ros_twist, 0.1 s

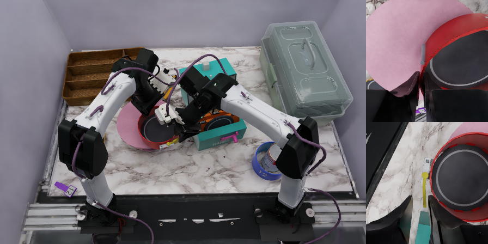R 208 56 201, -35 65 -68, 88 48 1, 22. L 328 168 161, 17 -19 -97, -74 -67 0, 4. Camera -156 38 956, 48 0 -88, -1 -100 -1

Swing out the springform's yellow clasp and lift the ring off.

right_twist: {linear: {x: -0.010, y: -0.004, z: -0.055}, angular: {x: -0.03, y: 0.03, z: 0.00}}
right_gripper: {position: 0.022}
left_twist: {linear: {x: 0.000, y: 0.000, z: 0.000}, angular: {x: 0.00, y: 0.00, z: 0.00}}
left_gripper: {position: 0.000}
